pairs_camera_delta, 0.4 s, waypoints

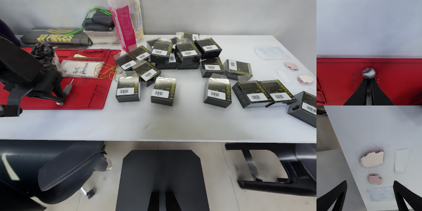R 581 -137 324, 2 33 94, -99 -12 7, 71. L -323 -24 334, -1 49 87, -100 1 -1, 6. Base. Camera 299, 0 -49 -87

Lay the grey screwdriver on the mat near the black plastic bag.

R: position x=+0 y=+0 z=+0 grip=+1 | L: position x=+0 y=+0 z=+1 rotation rx=+0.2 ry=+0.2 rz=-0.5 grip=+12 | base forward=+0 left=+0 turn_left=+0.0
